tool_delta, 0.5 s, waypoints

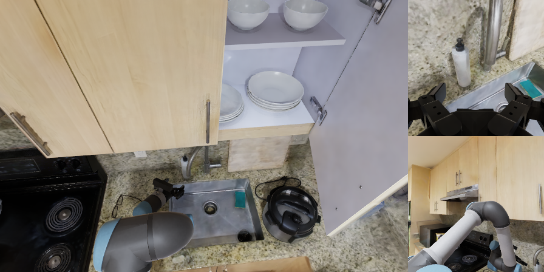R -149 1029 570, 36 53 77, 91 0 -42, 85. Camera 1432, 0 75 66, 100 0 0

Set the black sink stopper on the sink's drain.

R423650619487461463500
